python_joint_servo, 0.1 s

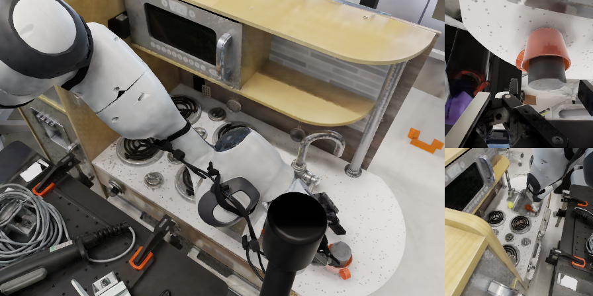R joints 20 83 -43 -101 48 183 41, 567 -392 72, 18 -67 -72, 96 26 0, 69. Camera 153 -405 812, 51 38 -77, 60 -80 0
arm.servo_j([0.344, 1.457, -0.746, -1.758, 0.836, 3.201, 0.716])
arm.gripper.move(0.069)

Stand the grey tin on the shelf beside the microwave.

arm.servo_j([0.314, 1.490, -0.738, -1.713, 0.832, 3.207, 0.719])
arm.gripper.move(0.070)
